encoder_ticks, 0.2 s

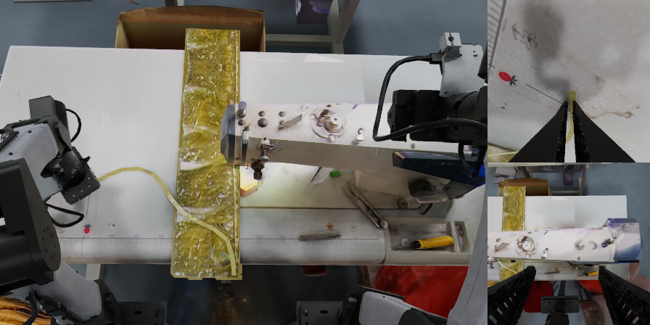R joints -14 77 100 -85 -5 -11, 275 -276 322, 47 -2 -88, -2 -100 1, 93. L joints 17 99 54 -45 0 -110, 266 310 13, -1 0 -100, 81 59 0, 10. Camera -21 15 845, 39 -4 -92, -1 -100 4
1891,2925,3187,1083,1987,1920,93,2240,3179,2663,1541,2043,799,10

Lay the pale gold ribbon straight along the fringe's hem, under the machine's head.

1891,2925,3187,1083,1987,1920,94,2243,3188,2659,1548,2045,802,0
